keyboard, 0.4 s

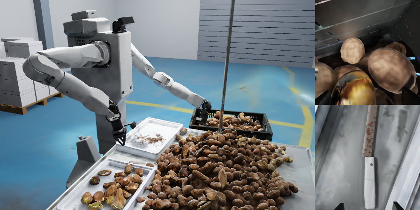R -197 749 1426, 28 96 -1, -4 1 -100, 42. L 333 945 1962, -26 87 -42, -85 -1 52, 61. Camera 886, 0 34 94, 100 0 0

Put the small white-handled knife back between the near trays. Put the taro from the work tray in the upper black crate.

L> a1 r19 s1
